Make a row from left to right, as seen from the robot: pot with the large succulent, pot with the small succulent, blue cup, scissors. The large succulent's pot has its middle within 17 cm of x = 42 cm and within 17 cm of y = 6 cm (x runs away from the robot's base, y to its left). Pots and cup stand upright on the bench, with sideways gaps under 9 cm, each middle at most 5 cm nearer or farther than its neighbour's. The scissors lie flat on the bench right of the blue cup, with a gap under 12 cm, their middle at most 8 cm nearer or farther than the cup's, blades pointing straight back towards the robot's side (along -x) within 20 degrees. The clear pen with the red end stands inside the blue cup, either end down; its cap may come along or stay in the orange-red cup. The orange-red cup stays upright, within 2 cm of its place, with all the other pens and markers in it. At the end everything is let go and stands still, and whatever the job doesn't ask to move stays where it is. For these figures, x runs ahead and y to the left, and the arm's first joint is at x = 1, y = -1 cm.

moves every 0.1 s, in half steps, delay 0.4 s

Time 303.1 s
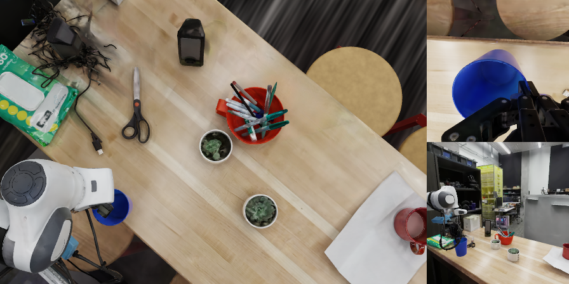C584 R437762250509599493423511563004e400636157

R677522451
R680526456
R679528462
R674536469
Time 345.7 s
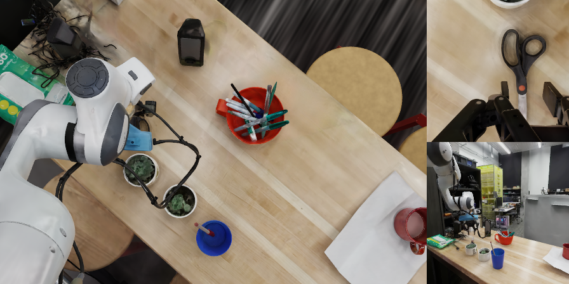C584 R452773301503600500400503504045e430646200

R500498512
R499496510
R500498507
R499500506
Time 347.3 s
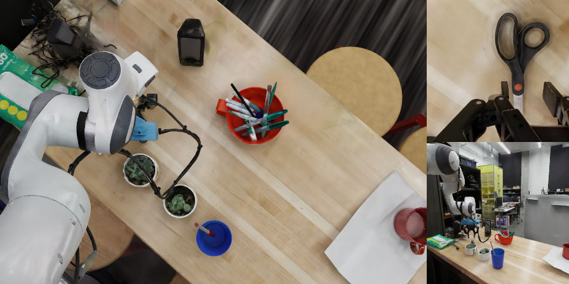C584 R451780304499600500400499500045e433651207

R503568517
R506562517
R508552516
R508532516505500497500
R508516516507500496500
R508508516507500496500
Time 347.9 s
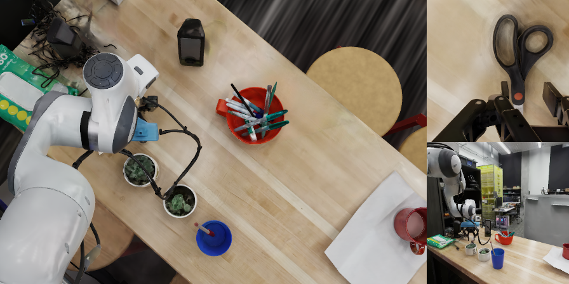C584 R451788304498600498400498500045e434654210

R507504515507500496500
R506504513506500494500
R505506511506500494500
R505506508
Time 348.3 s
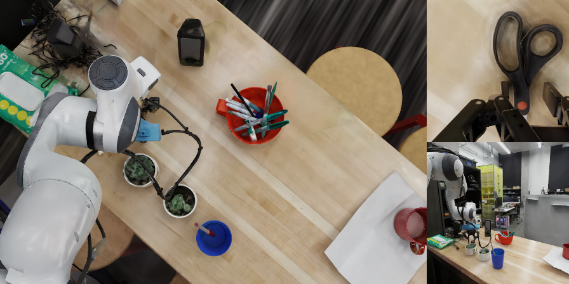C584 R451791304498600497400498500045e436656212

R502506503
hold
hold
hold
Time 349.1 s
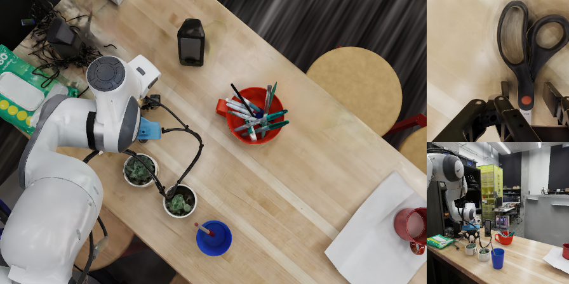C584 R452792306500600500400500499045e436657213

R500498496
R501498497
R501496497
R501496497
R499496498500500500460
R499496498500500500460
R499496498500500500460
R499496498500500500468
R499496498500500500478
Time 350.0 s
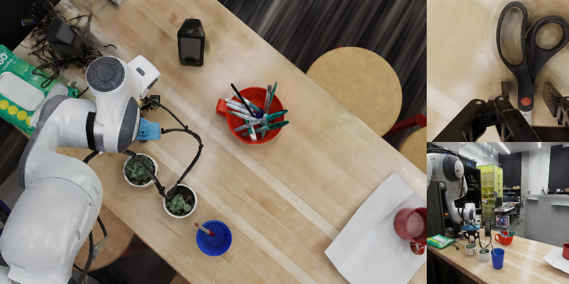C584 R452792306500600500400500500043e436657213

R499498498498500501482
R500474500500500500482
R500452500501500502482
R500428500
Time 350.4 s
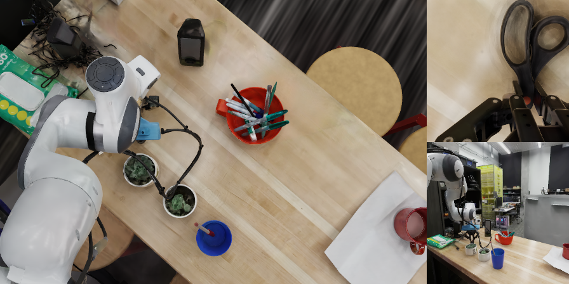C584 R452792306500600500400500500018e436656212

R497414495
R494432490496500505490
R490458487494498506490
R490484487494498506490
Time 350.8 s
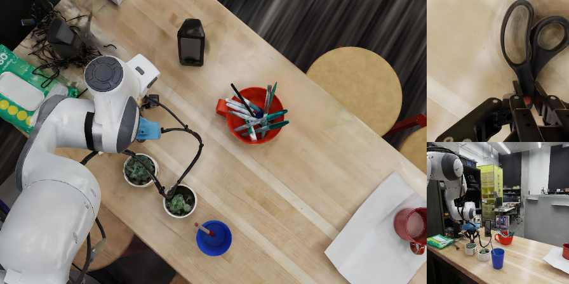C584 R453788307502600502400502500018e435654210

R490500487494498506490
R489504490495498508490
R491502494495498508490
R493500497497498507490
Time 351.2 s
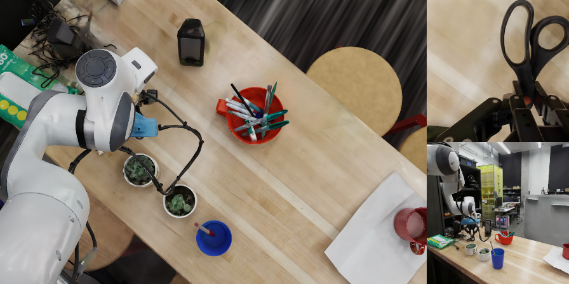C584 R453779307503600502400503501018e433651207

hold
R499498503
R500498504
R501498506
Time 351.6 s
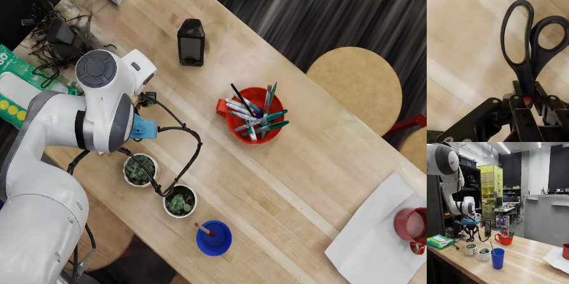C584 R452780305501600500400501500018e433651206

R501498506
R500500504
hold
hold
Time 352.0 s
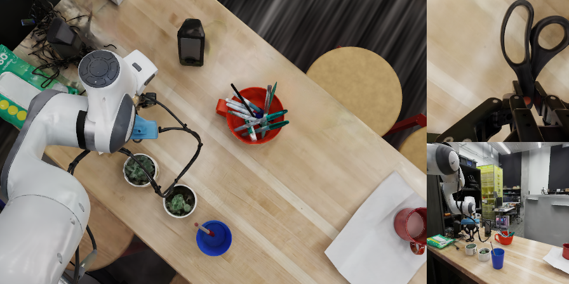C584 R452779305500600500400500500018e433651206

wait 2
R503478501500520500490
R502454499500538500490
R513420487499572498490
R523392472499598498490
R540388447498616497490
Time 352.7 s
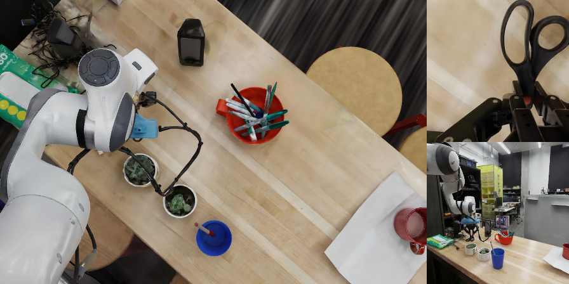C584 R451779306499600500400499501018e433650206

R553394427500624496490
R570420400500626496490
R579446378500628496490
R585466360498630497490
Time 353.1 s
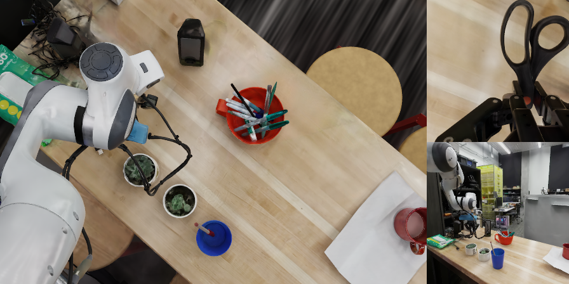C584 R454768305498600500409498541018e431647201

R590476352499630498490
R591478351499630498490
R591478351501630497490
R588476353501630497490
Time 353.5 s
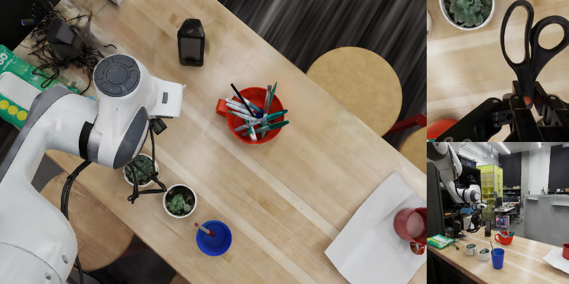C584 R467757292499600500451500587018e428641191

R584476356502630499490
R584476358502630499490
R585476360502630499490
R586476362501628497490
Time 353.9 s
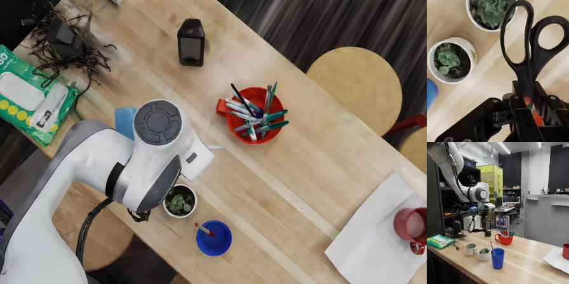C584 R484754272499600499515501599018e426638181

R585478364501628497490
R586478366501628497490
R586478366501630497490
R587480368499630498490
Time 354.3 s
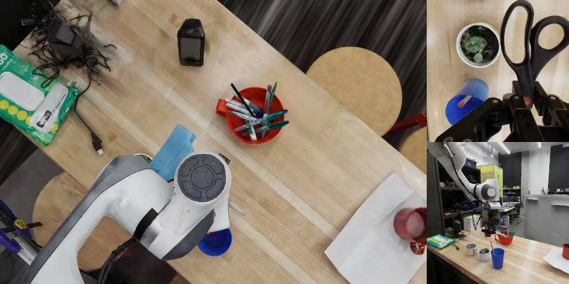C584 R500751252499600499572501569018e425636173

R587482371499628498490
R579498385499628498490
R576512399499628498490
R564552420497596499490
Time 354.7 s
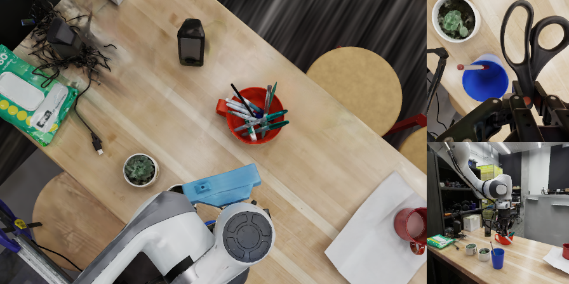C584 R515748232499600501599501511018e425636169

R558588438497564499490
R544632465499536498490
R533664484500520496490
R520680495500512496490
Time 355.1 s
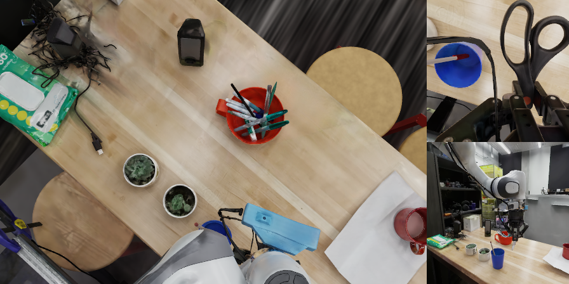C584 R526749214499600500588501452018e428636168

R512680500500508496490
R509648499500506496490
R508614502501502494490
R509574504503502493490
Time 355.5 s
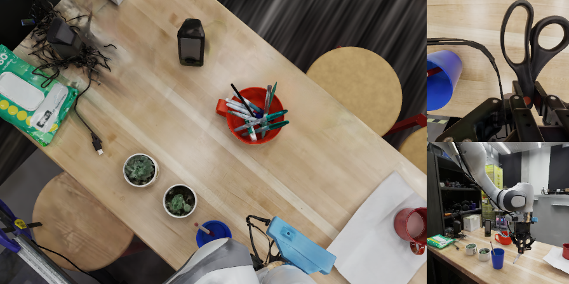C584 R530769210498600500581502441018e438640174

R511546503503500493490
R511522503503500493490
R513508502503500493490
R511504503503500493490
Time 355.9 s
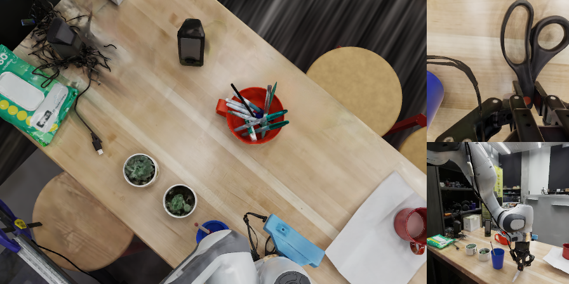C584 R530789209497600499579502439018e449645181

R511502503503500493490
R511502503501500494526
R510502501501500494526
R507502500501500494526
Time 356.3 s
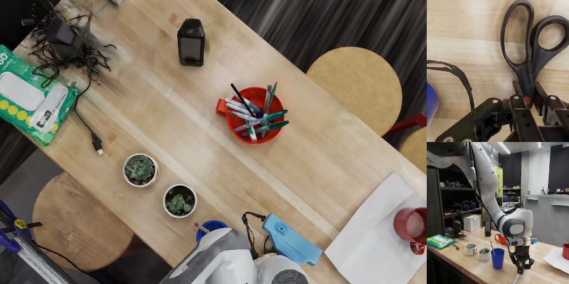C584 R530792209497600499580502439018e451647183

R504504500501500497517
R501504497501500497508
R496504498
R496502498
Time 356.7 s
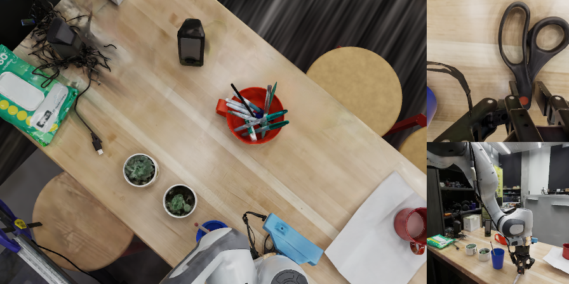C584 R531792210499600500580501439036e451647183

R493500497
R496498498
R497498499
R497496499
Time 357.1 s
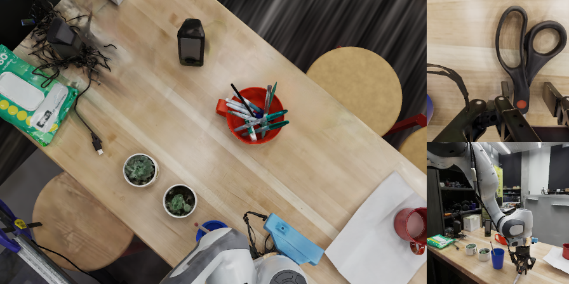C584 R532792210500600500580500439044e451647183

R497496499
R497496499
R497496499
R497496499
R497476499
R497456499
R497426499
R495402496
R493374493
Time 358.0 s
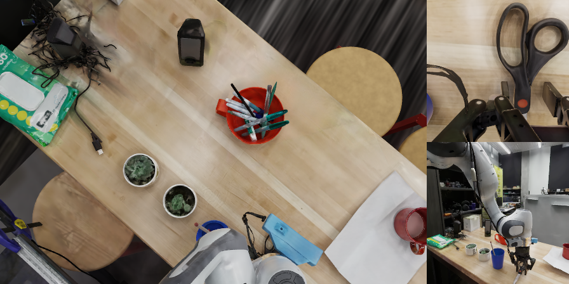C584 R532792210500600500580500439044e450647182

R491354489496502505500
R491346489493502504526
R492346491493504504526
R493372493493504504540
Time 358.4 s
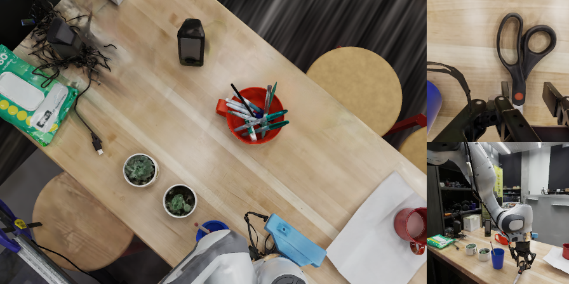C584 R533782211502600502580500440044e445643178

R496398493492504503532
R499440491492504503522
R499472491490506504512
R501492490490506504500
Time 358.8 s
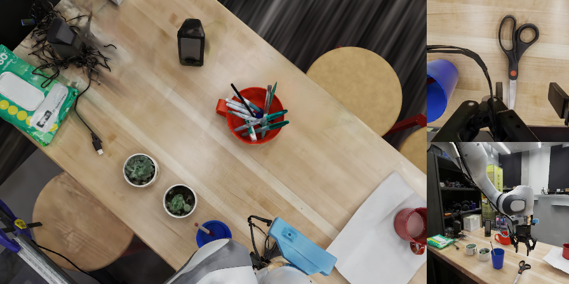C584 R532759211501600504581501441065e435638171

R502498492490506504500
R504498491490504504500
R504498491490504504500
R506498494493504504500
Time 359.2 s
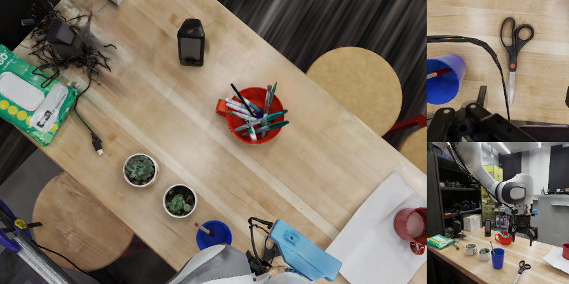C584 R531752211502600504581501441088e430636168

R508498497495504503500
R507500500
R506502501
R504504502
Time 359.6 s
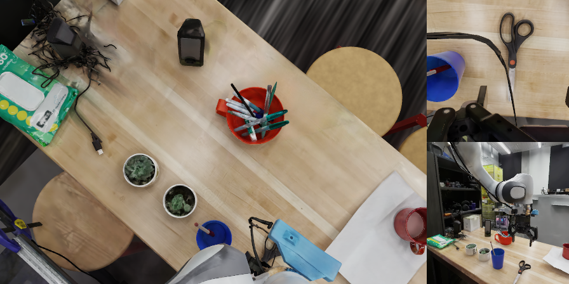C584 R530752210501600501580500440088e430636168

hold
hold
hold
hold
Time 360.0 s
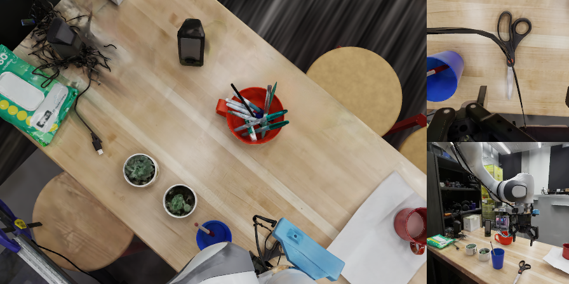C584 R531752210500600500579500439088e431637169

hold
hold
hold
hold
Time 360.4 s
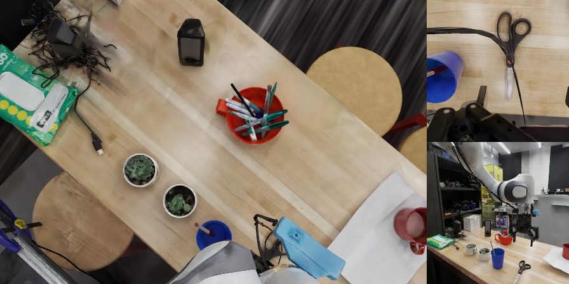C584 R532752210500600499579500439088e431637169

hold
hold
hold
hold
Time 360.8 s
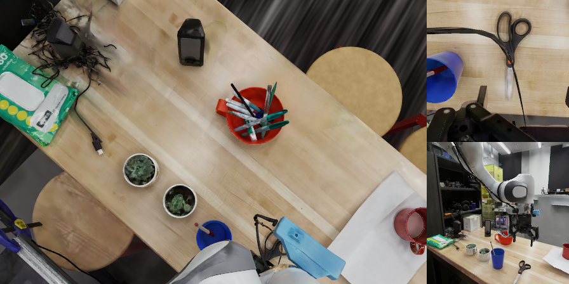C584 R532752210500600499579500439088e431637169

hold
hold
hold
hold
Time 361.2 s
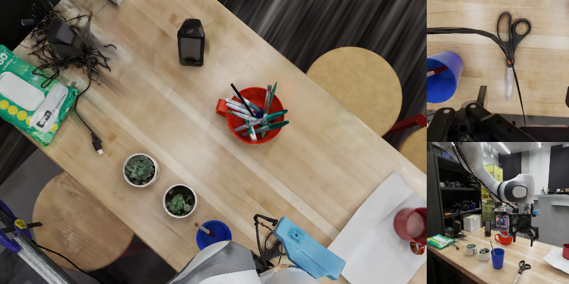C584 R532752210500600499579500439088e431637169

hold
hold
hold
hold
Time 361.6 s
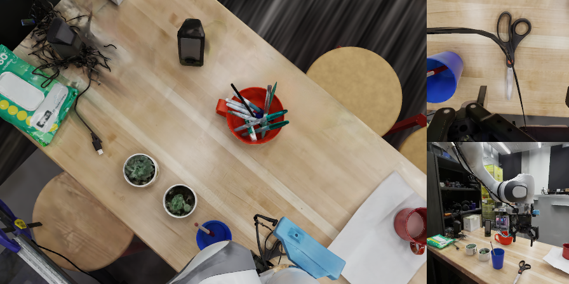C584 R532752210500600499579500439088e431637169

done
